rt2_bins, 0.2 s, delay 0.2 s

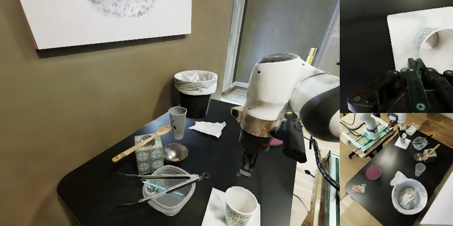R 296 170 160, 1 0 -100, -14 99 0, 8. Camera 224 581 567, 60 -65 -47, -75 -66 -3

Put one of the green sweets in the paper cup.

0 126 135 129 128 128 128 233
